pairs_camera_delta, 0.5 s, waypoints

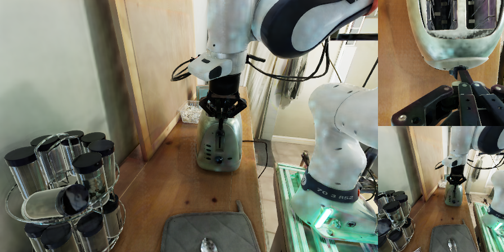R 95 -8 543, 6 76 64, 98 7 -17, 0. Camera 416, -2 -90 -43

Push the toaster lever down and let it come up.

position x=-1 y=+3 z=+1 rotation rx=+0.0 ry=+0.2 rz=-0.2 grip=-1
